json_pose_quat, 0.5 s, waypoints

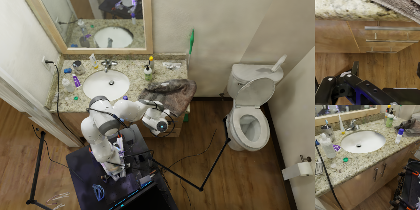R 467 44 27, 22 42 -88, 89 -45 0, 88. Camera 160 -505 1518, 21 41 -89, 89 -45 0
{"arm": {"position": [0.467, 0.044, 0.027], "rotation": [0.125, -0.827, -0.508, -0.207], "gripper": 0.088}}

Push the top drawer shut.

{"arm": {"position": [0.453, 0.038, 0.023], "rotation": [0.125, -0.832, -0.505, -0.191]}}
